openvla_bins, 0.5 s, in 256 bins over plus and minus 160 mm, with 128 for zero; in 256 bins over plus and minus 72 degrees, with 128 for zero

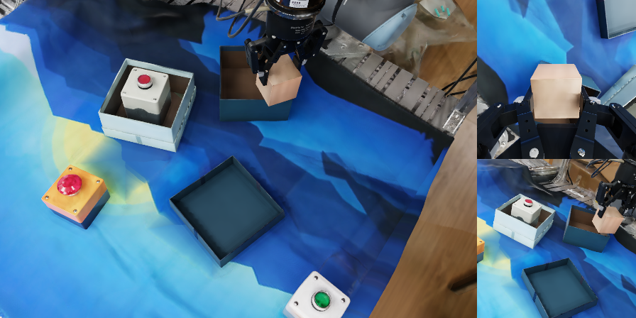R 74 -153 770, -6 50 86, -92 31 -24, 60. Camera 743, 5 -50 -86

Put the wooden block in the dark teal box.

113 132 181 129 128 127 57
